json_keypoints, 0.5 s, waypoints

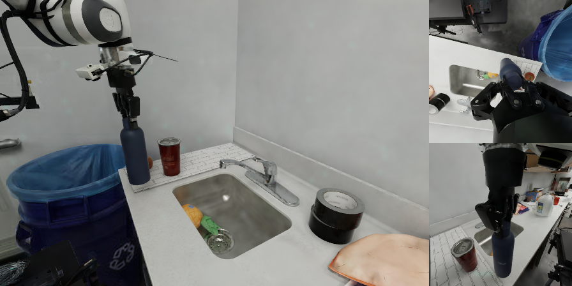R 425 293 266, 2 2 -100, 2 100 2, 41. Camera 173 -342 447, 65 67 -36, 71 -70 -1
{"arm": {"points": [422.1, 290.8, 386.2, 424.3, 262.0, 265.8, 425.5, 323.4, 266.8]}}

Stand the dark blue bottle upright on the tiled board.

{"arm": {"points": [490.0, 371.0, 345.5, 489.5, 360.5, 225.5, 489.8, 381.8, 225.5]}}
